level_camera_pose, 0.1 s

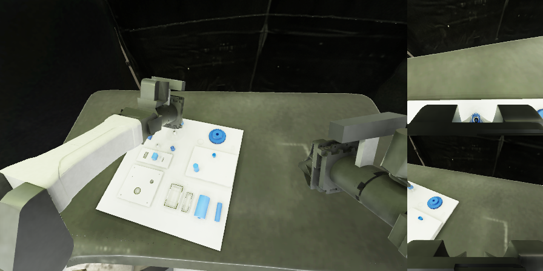R 222 384 141, -11 62 78, 99 -1 15, 30. L -117 494 362, 21 67 71, 96 -1 -28, 12. Camera 543, -5 86 52, 100 5 0
R555596285489562578599499515030 L471623340521567571596499472012

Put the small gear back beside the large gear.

R555596285489562577599499515030 L475612336524565572595500468000
